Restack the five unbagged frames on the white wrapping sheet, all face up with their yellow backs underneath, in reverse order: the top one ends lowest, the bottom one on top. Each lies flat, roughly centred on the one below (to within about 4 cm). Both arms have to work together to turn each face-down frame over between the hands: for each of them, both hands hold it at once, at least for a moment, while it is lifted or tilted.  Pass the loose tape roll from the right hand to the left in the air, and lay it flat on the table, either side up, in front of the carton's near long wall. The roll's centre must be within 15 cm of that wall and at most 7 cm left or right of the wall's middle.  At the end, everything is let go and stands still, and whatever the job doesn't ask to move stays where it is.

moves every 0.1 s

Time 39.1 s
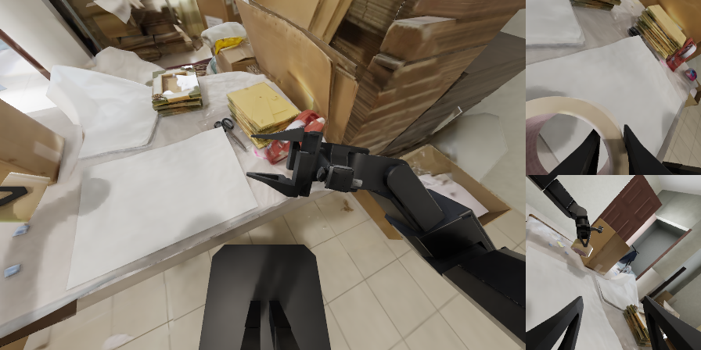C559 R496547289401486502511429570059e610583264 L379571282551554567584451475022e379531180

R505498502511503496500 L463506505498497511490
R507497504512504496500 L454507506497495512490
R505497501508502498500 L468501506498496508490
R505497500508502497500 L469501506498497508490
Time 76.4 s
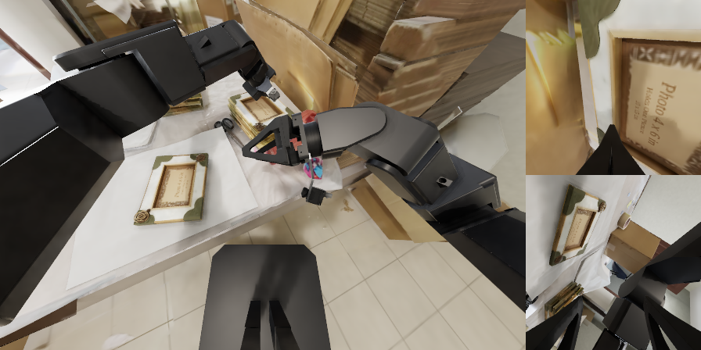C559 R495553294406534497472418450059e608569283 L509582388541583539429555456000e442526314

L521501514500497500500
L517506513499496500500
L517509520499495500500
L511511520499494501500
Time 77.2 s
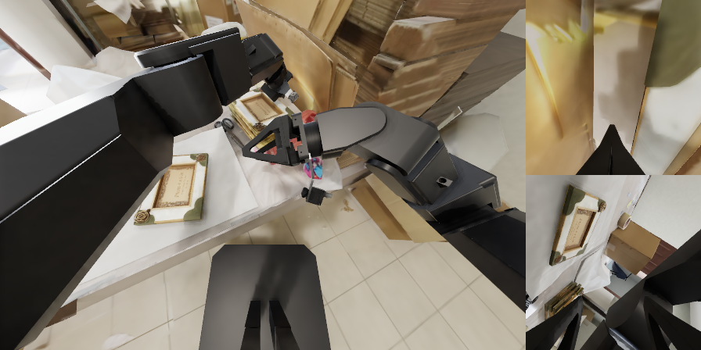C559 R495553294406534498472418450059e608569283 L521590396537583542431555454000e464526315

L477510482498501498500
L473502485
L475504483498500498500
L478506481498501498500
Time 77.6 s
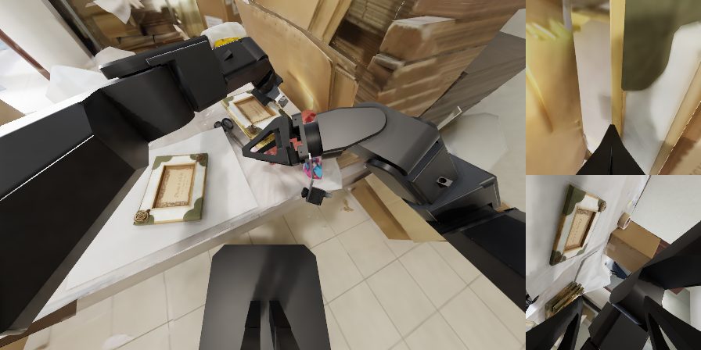C559 R495553294406534498472418450059e608569283 L513590392537583543431555454000e451530315

L486490486498501498500
L491475491497500498500
L485472490
L475473487502500497500
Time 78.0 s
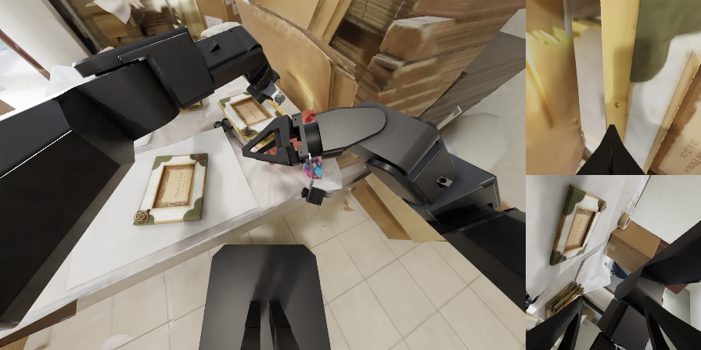C559 R495553294406534498472418450059e608569283 L508584387537584540431554452000e441529314

L470484485501500497500
L470490482503500496540
L475493476505500495540
L474497471504500495540
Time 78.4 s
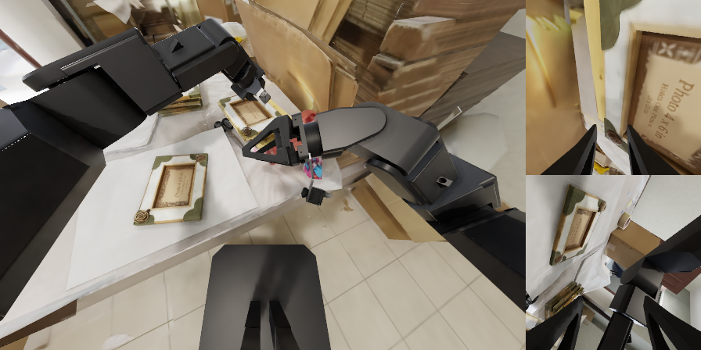C559 R495553294406534498472418450059e608569283 L496580381538580547433559455036e425531309

L470497472504500495531
L472493473505500494517
L473494474505500495507
L481497481503500496500
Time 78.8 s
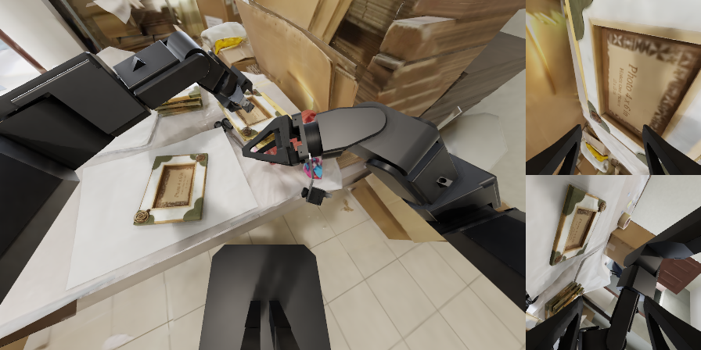C559 R495553294406534497472418450059e608569283 L485578374541574553436565458059e410537300

L486497483502500497500
L487495485502500497500
L484497485502500497500
L483498488502499497500
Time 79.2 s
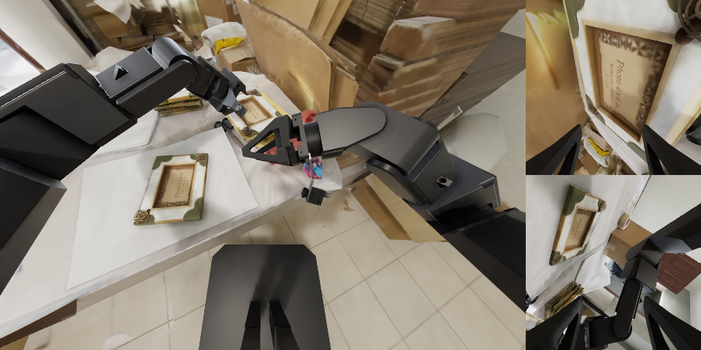C559 R495553294406534497472418450059e608569283 L481577370543571556438568461059e405539296

L487499488
L489499489501500498500
L490498490
L489499490500499498500
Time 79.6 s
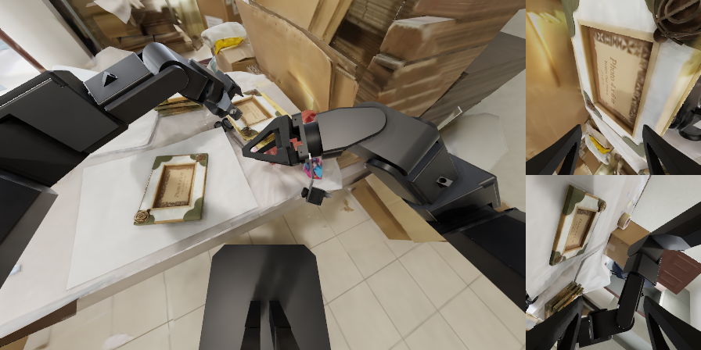C559 R495553294406534497472418450059e608569283 L479577368543569557439570462059e401539293

L489498491501499498500
L490498491
L491499493
L494499495
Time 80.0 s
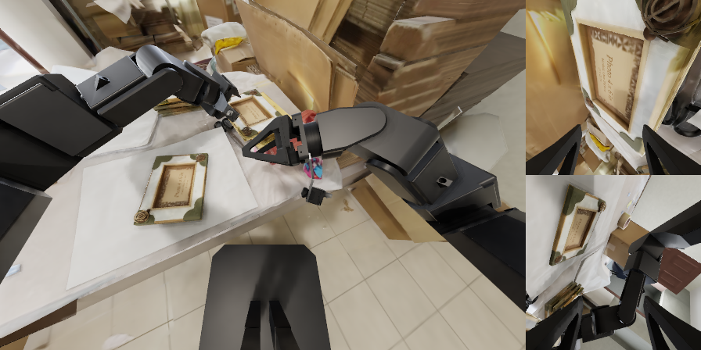C559 R495553294406534497472418450059e608569283 L477577366544568558440570462059e399540291

L495499495
L495499495
L495499496
L496500497
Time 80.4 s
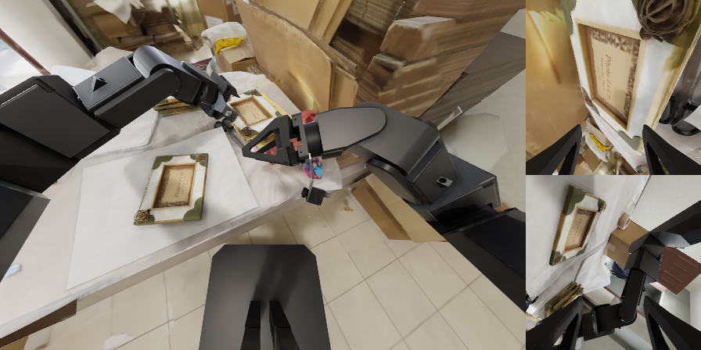C559 R495553294406534497472418450059e608569283 L476577366544568558440571462059e398540290

L498500498
hold
hold
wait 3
L494501497504500493500
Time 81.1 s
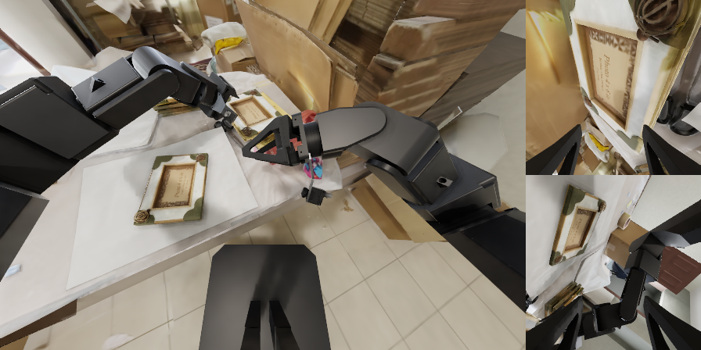C559 R495553294406534498472418450059e608569283 L476576365546566559443573464059e397541288

L489502495508501487500
L479510491507500487500
L479509493508500487500
L486512494509501487500
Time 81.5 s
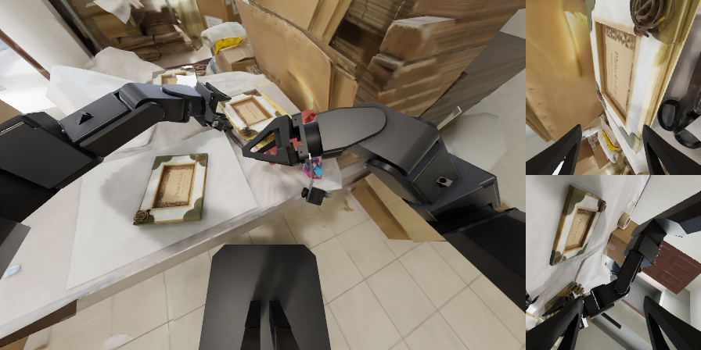C559 R495553294406534497472418450059e608569283 L471577363560545566460588476059e389548277

L488522495508500487500
L496532500505499490500
L498537508503497493500
L509524515502498496500
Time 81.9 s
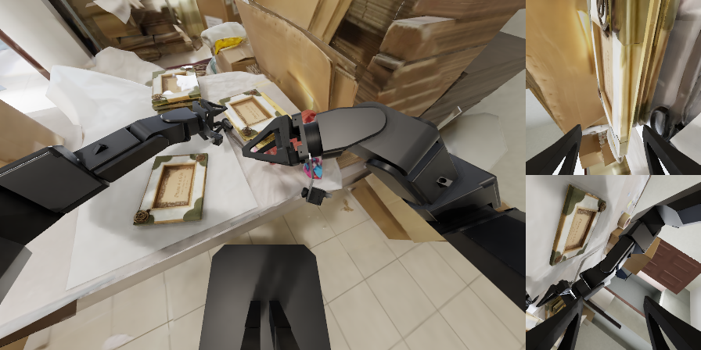C559 R495553294406534497472418450059e608569283 L468586362565530570473595484059e389556270

L522516516
L528505516
L524501515
L515499513
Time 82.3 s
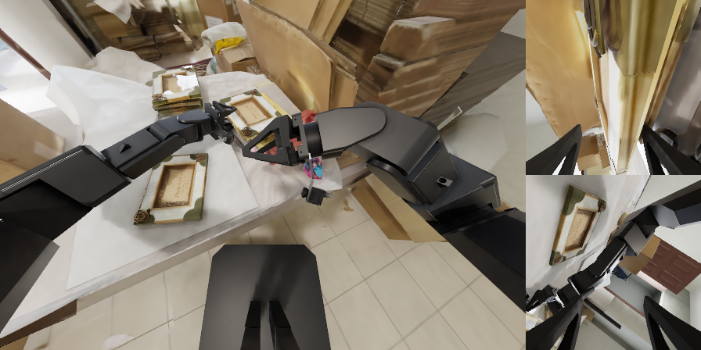C559 R495553294406534497472418450059e608569283 L476588366566529570476596484059e394560275

L508493507502500499500
L504487503503500497500
L504487502503500497460
L503491503502500497460
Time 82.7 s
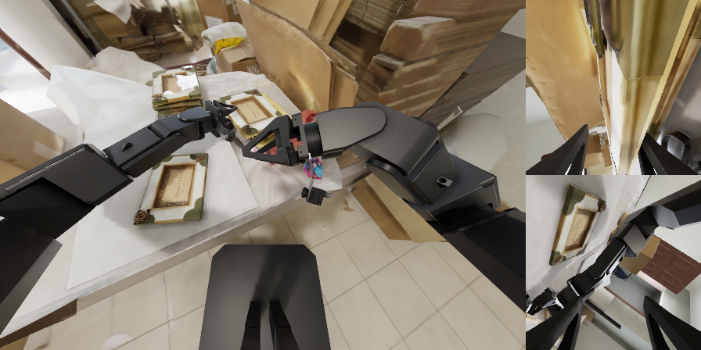C559 R495553294406534497472418450059e608569283 L476586367566526571477596486046e395560275

L506490502502501497462
L504491503501500498483
L504495502500501499488
L505494502501501499488
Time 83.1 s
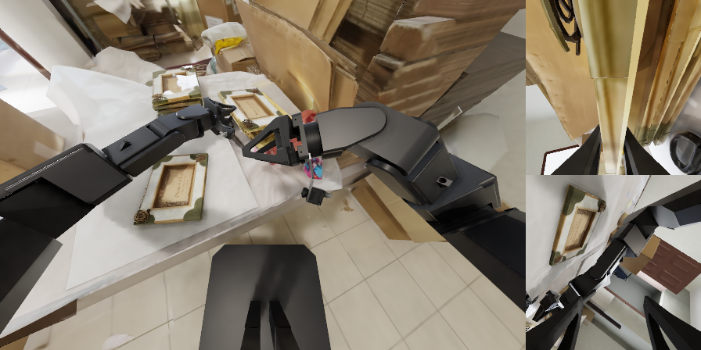C559 R495553294406534497472418450059e608569283 L476583368566523571480597487020e395560275

L504496501501500499489
L504497501
L505496501
L505496501
L505496501
L503496501
L503497501
L502497501
L502498501
L502498501
L502499500
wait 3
L490488493
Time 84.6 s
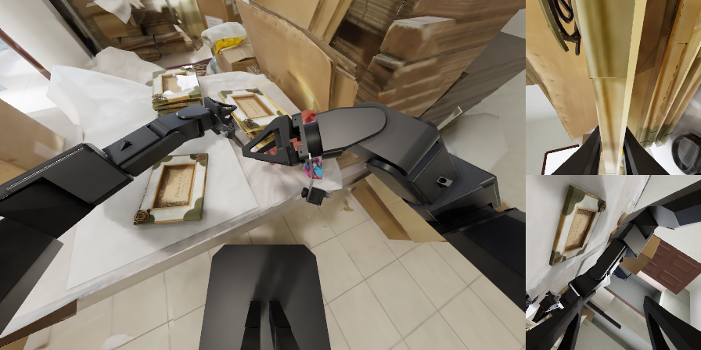C559 R495553294406534497472418450059e608569283 L477583368566522571481597487020e394560275

L479475486
L474472476501503501490
L466476474501503504490
L474484478500502503490
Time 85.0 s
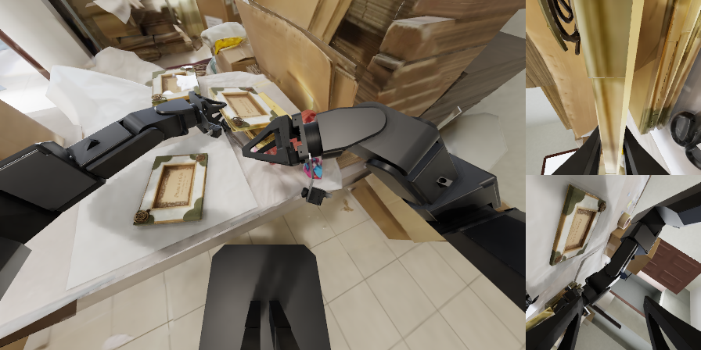C559 R495553294406534497472418450059e608569283 L469575360568524569479597487020e387554269

L482487473501504503490
L484491467500506503490
L479494465499506505490
L476493467499506505490
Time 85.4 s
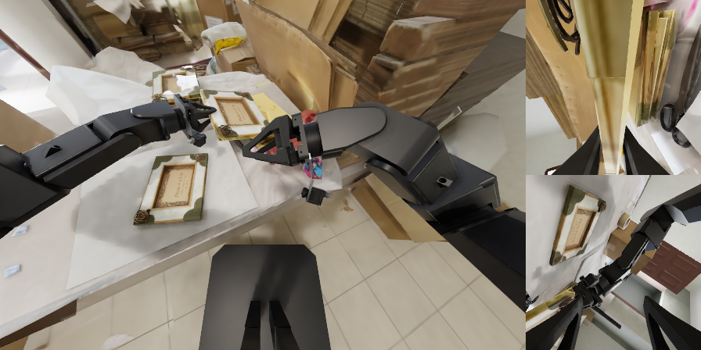C559 R495553294406534497472418450059e608569283 L464573348573528562473596489020e379547260

L478493465499506504490
L479495466499505505490
L477497467499505505490
L475496468499505504490
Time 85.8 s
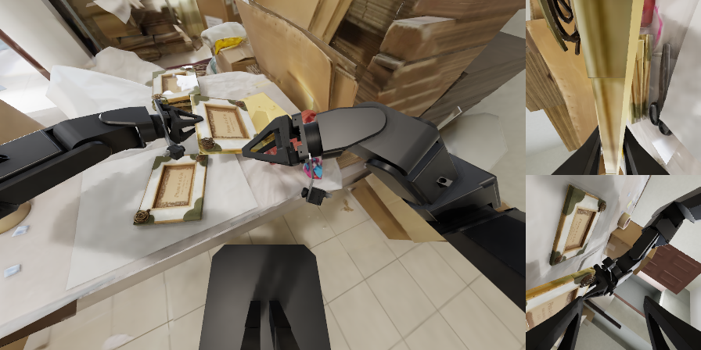C559 R495553294406534497472418450059e608569283 L457571336577532555468594490020e373538250

L474500470498504505490
L472500472499504505490
L472501471499504504490
L470504472498503505490
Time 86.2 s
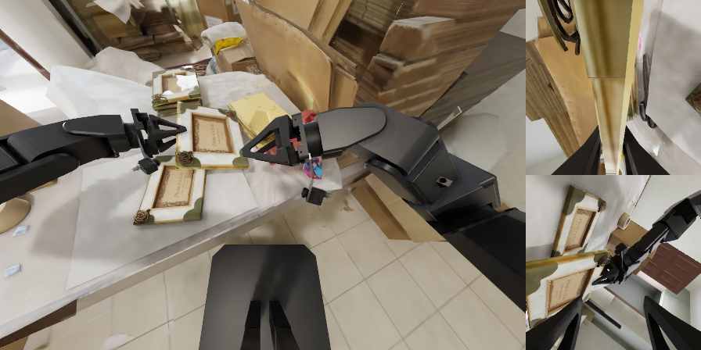C559 R495553294406534497472418450059e608569283 L448571325579535550464593492020e369529241

L468506473498503505490
L468507474498503505490
L465511475497502506490
L463511476497502506490
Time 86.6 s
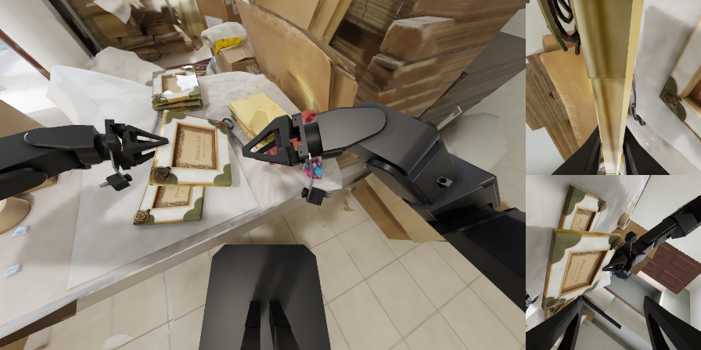C559 R495553294406534497472418450059e608569283 L440572315582537543461592495020e367519233

L460511477498501506490
L459512479498501506490
L461517479497501506490
L463519481497500506490
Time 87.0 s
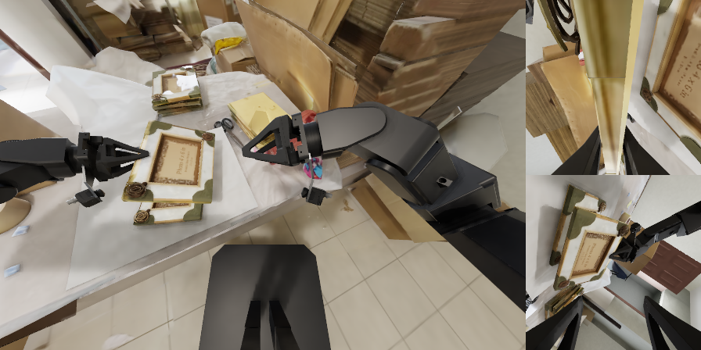C559 R495553294406534497472418450059e608569283 L429575307583540539458591497020e367511230

L473525487497499505490
L481527495498498504490
L488528497498499502540
L490530497497500501540
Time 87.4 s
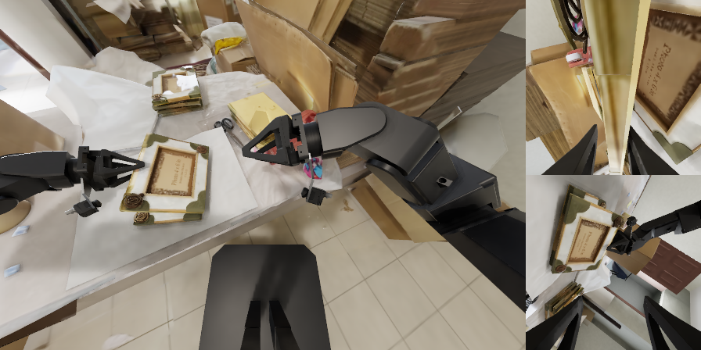C559 R495553294406534497472418450059e608569283 L424583304582543538455589496038e367512231

L491534496497500501532
L488535497497499502511
L479527495497498502500
L471519495498499502500
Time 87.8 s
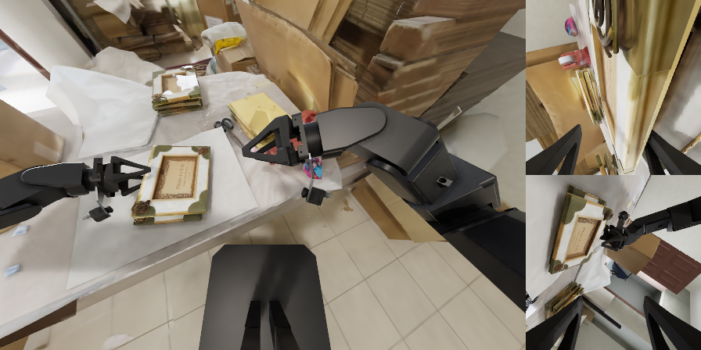C559 R495553294406534497472418450059e608569283 L421592303583542537456590497059e367518233

L462510494498498503500
L459503496498497503500
L466483495497497504500
L470466497497496504500
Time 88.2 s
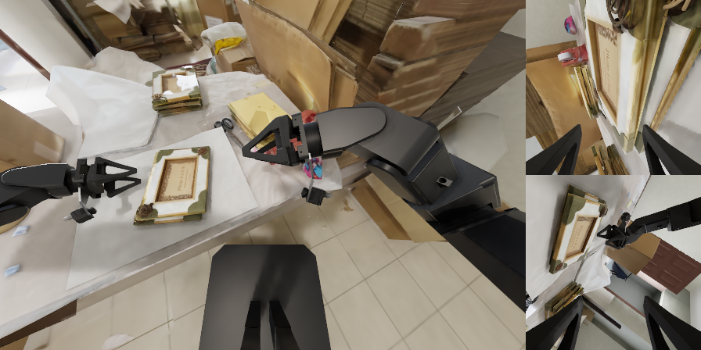C559 R495553294406534497472418450059e608569283 L412590302583543537456590494059e367516232

L487464508497496506460
L508473521497496507460
L520477523499499503460
L525484522498499503475
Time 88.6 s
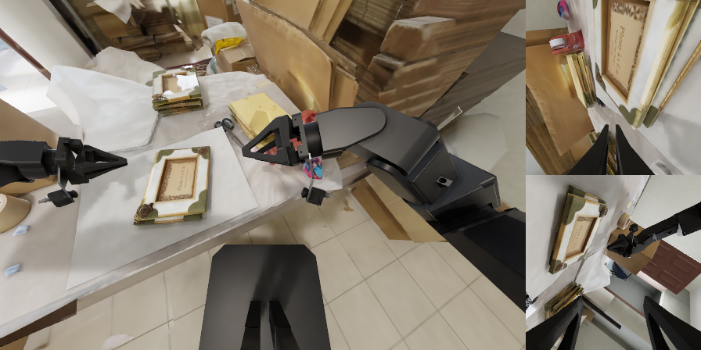C559 R495553294406534497472418450059e608569283 L411582309575553539449584483003e367510229

L526491526497497504494
L530488528498498504500
L521489518
L522491516501500501500e500521506
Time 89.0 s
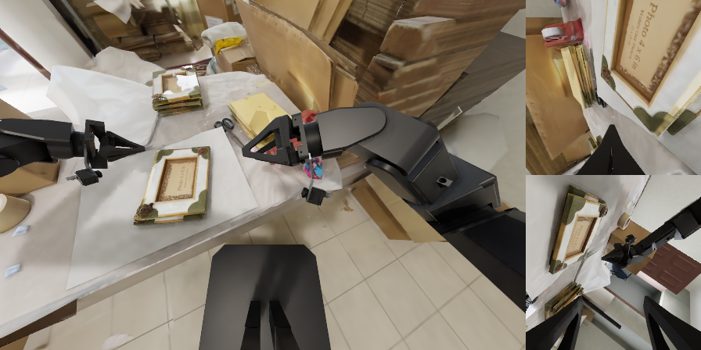C559 R495553294406534497472418450059e608569283 L419579319571558540446581478000e367517233

L521497519497498504500e502527511
L534497522498499502500
L526495514
L522493514500500501500
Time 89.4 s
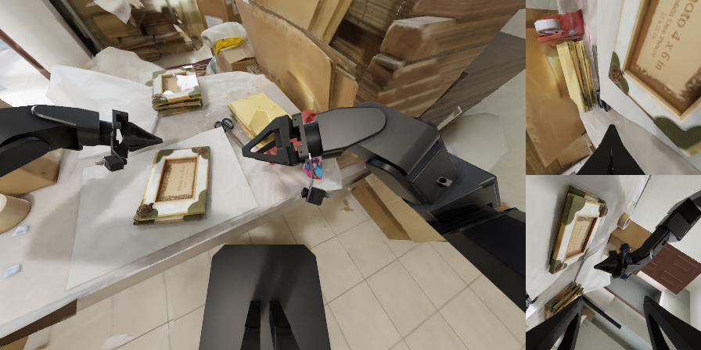C559 R495553294406534497472418450059e608569283 L429580326568563539444578473000e369528239

L521499518497497504500
L534496524500499502500
L527497513
L522499512499500502500
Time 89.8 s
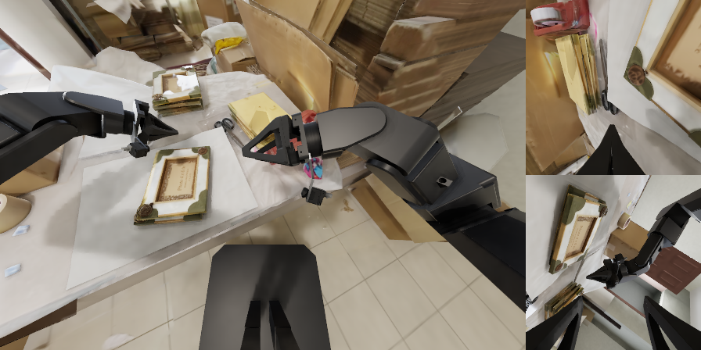C559 R495553294406534498472418450059e608569283 L438579334565565540443576469000e372536249

L522504516496498505500
L534499522498499503500
L524501514
L518502513498499502500
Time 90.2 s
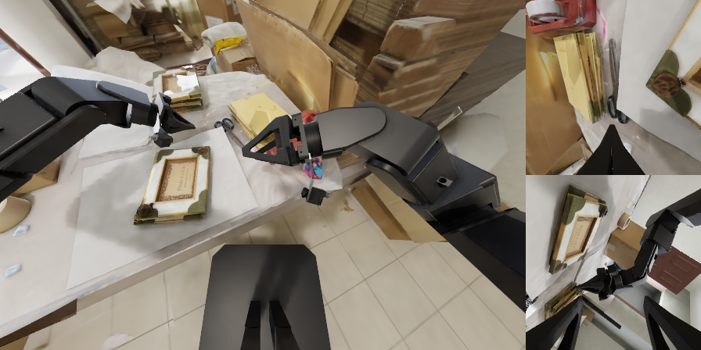C559 R495553294406534498472418450059e608569283 L449579340562568538441573466000e377541260

L518505518497497505500
L527502525498497504500
L522503516
L516504516497498503500
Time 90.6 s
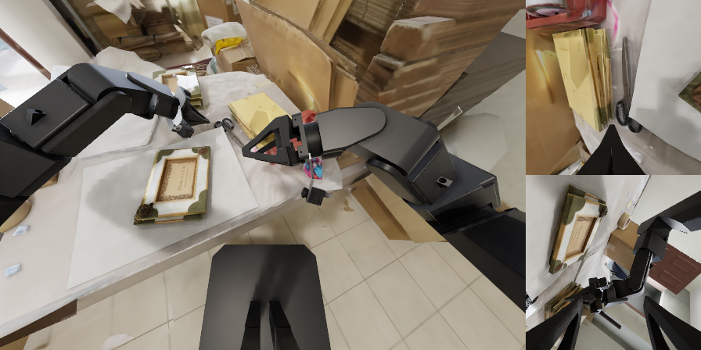C559 R495553294406534498472418450059e608569283 L459579346559571538439570463000e384545271

L515506521496496505500
L525503527497497504500
L520504516498499502500
L514506517498497503500
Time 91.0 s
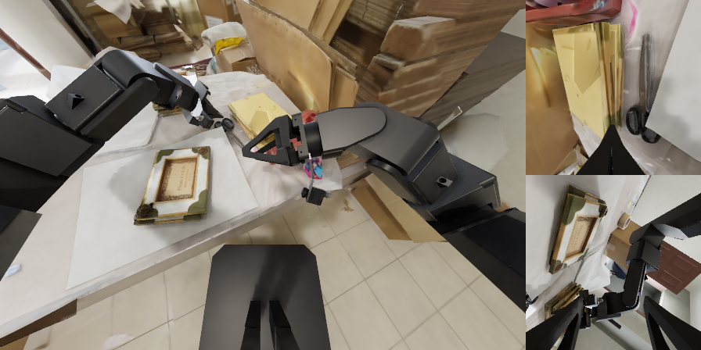C559 R495553294406534498472418450059e608569283 L468579354556574537438567459000e393546282

L514509522497496504500
L523507528497496504500
L518505517497498503500
L514507518497498503500
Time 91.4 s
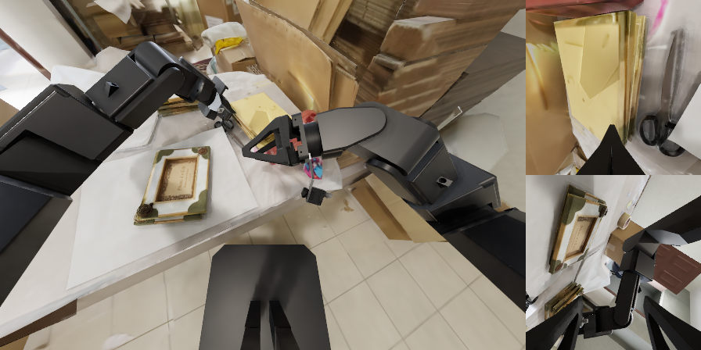C559 R495553294406534498472418450059e608569283 L478580361553577536437564456000e403547291

L512510523497496505500
L516510527496495505500
L517508517497498503500
L508508516498497503500
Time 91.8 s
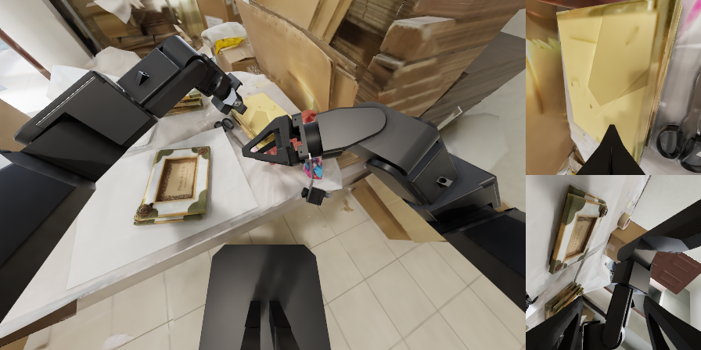C559 R495553294406534498472418450059e608569283 L485582369550579535437561452000e412546299

L502509516498497504500
L504508516498497504500
L507505512498498503500
L503506510499498503500
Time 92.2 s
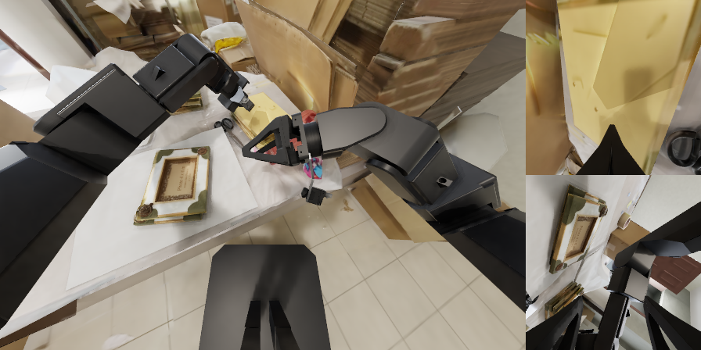C559 R495553294406534497472418450059e608569283 L489584373547581535436559450000e418544302

L498506510499498503500
L498506508499498502500
L499504508499498503500
L500504507499498503500
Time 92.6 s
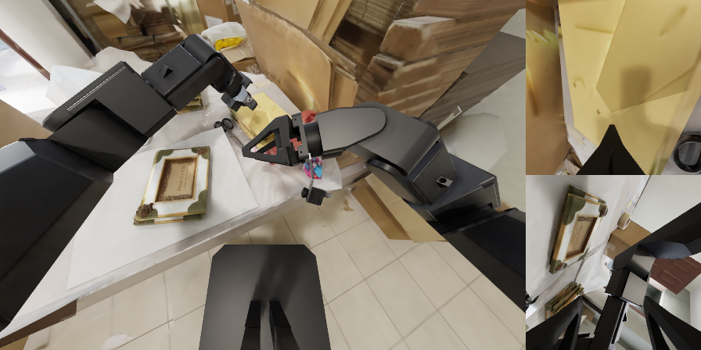C559 R495553294406534497472418450059e608569283 L491585375547581535437558449000e421544304

L500503508499498503500
L497504506
L494504504
L492503503
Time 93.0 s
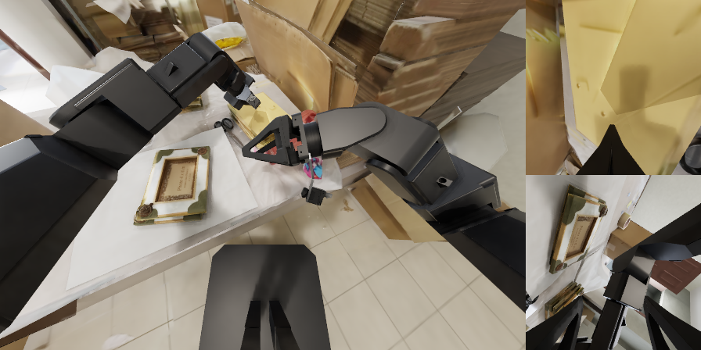C559 R495553294406534497472418450059e608569283 L492585377546582534437558448000e423543305

L493503503
L492503503
L493503503
L495502502
L496501501
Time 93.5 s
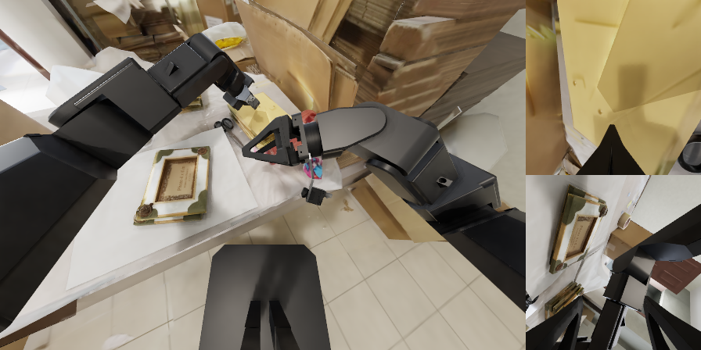C559 R495553294406534497472418450059e608569283 L491586377544583535436556448000e423543305

L497500501
L497500501
L497499501
L498500500
hold
L513501507
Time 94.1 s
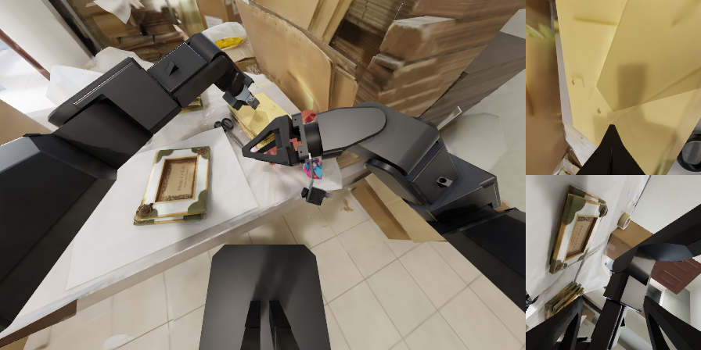C559 R495553294406534497472418450059e608569283 L491586378544583535436556447000e425542306

L526502514
L538502517
L530501510
L524503511
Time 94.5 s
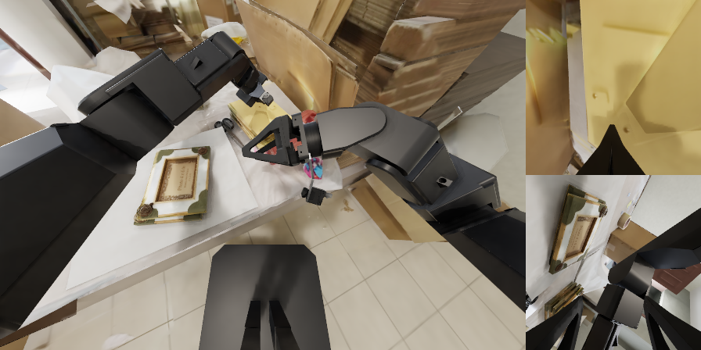C559 R495553294406534498472418450059e608569283 L502586383544583535436556448000e436540310

L526504515
L532504518
L530502510
L524506510499499500500
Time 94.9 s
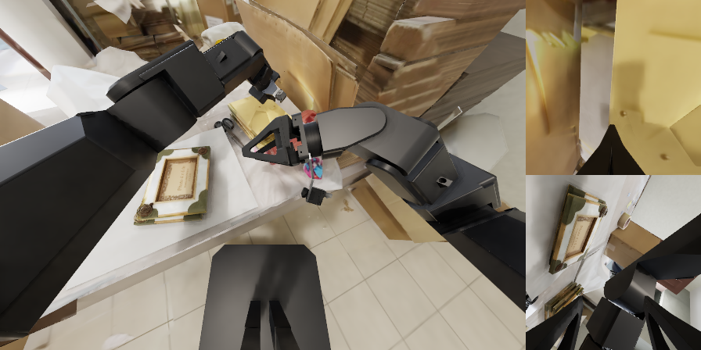C559 R495553294406534497472418450059e608569283 L512587390545582535436557449000e449536314

L524511515
L522511513
L520519505
L509528504
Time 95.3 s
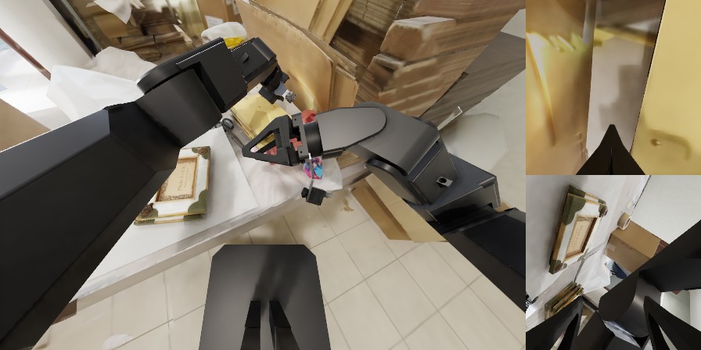C559 R495553294406534497472418450059e608569283 L520591395545581536436558449000e461534315

L490526497498497501500
L483516488498497501500
L487507483499502498500
L481504484498501497500
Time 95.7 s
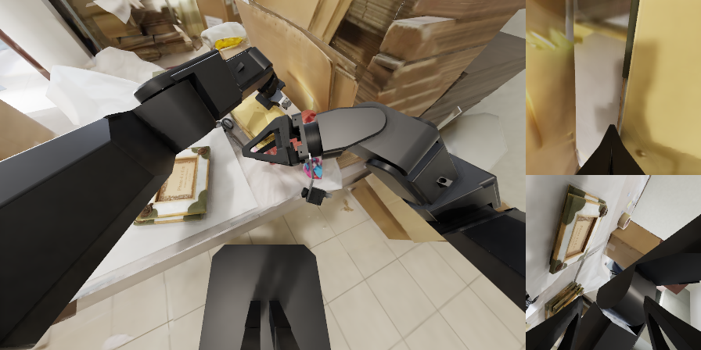C559 R495553294406534497472418450059e608569283 L516595392542583537435556448000e456538314

L481505484
L481505483
L489490487
L496475492
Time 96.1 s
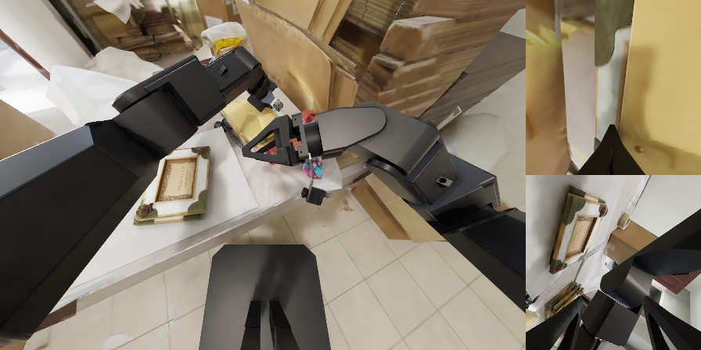C559 R495553294406534497472418450059e608569283 L509594387541584535435554446000e445541312

L491472490
L481472486503501497500
L478480488503501497500
L478488484504500498540e463507489
